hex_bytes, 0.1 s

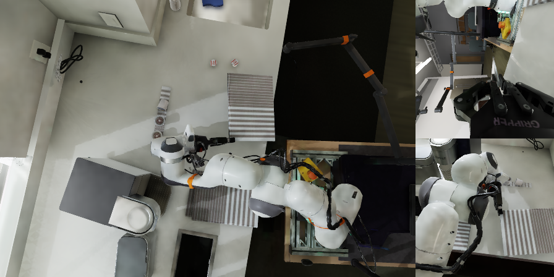R 105 1303 94, 98 18 10, -18 98 -2, 13. Camera 1429, 0 100 8, 100 0 0

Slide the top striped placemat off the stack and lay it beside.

7FD8BA7E57C0819809FF8
